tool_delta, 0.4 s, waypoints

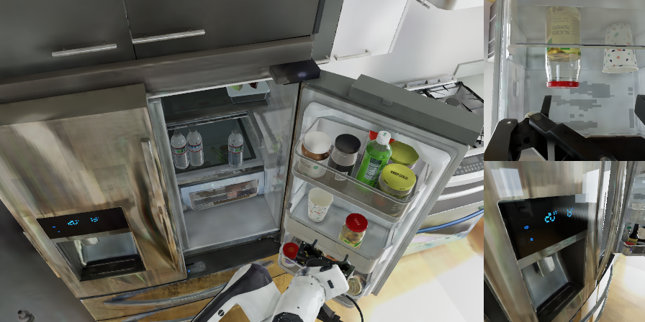R 254 943 543, 47 41 78, -86 0 52, 88. Camera 1235, 0 73 69, 100 0 0

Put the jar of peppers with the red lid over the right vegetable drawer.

R509468615498490499500
